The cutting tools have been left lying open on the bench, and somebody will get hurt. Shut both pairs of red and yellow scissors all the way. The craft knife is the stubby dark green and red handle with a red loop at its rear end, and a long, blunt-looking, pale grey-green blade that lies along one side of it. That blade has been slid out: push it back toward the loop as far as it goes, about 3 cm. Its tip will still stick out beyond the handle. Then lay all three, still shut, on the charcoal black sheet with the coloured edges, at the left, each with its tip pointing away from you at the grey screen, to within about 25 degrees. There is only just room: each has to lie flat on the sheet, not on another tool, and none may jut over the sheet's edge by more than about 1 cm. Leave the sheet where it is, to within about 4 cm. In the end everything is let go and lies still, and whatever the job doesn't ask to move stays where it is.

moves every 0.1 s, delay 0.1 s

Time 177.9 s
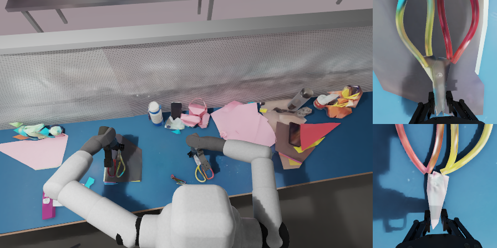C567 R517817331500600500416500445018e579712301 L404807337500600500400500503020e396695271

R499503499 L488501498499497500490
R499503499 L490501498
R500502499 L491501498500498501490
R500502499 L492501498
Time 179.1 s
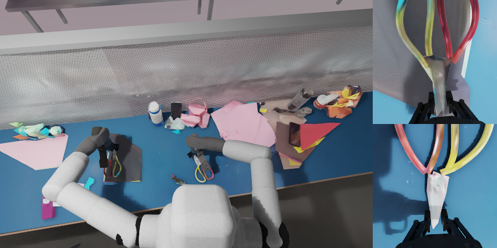C567 R517819331500600500416500445018e578713301 L397807336500600500400501496020e395695270

L495501498499498501490
L495501498
L495501498
L495501498
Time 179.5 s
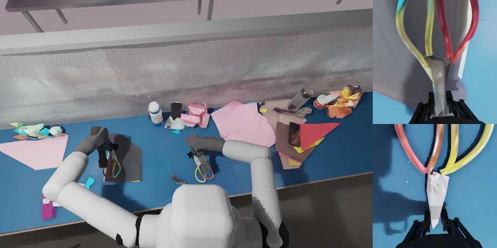C567 R517819331500600500416500445018e578713301 L395808336500600500400500494020e395695270

L495501497500499500490
L495501497
L496501498
L499501499
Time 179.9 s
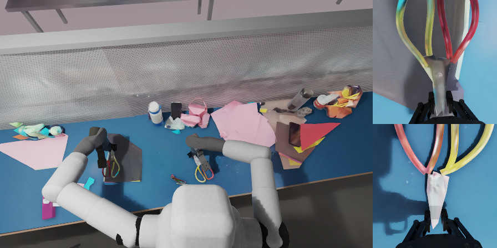C567 R517819331500600500416500445018e578713301 L394808336500600500400500494020e395695270

L498501499
L499501499
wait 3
R500500500500500500514 L500506498
R500500500500500500505 L500511497
R500499500500500500513 L500514497
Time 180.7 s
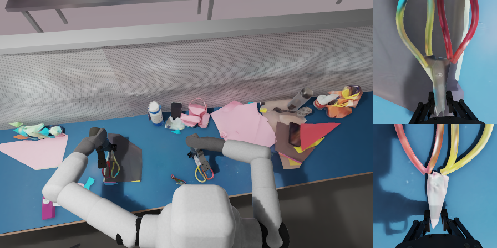C567 R517819331500600500416500445022e578713301 L394809336500600500400500493020e395696270

R500498500500500500507 L499515498
R500497500500500500506 L499515498500501500490
R500492500 L499514498
R501486501 L500514498
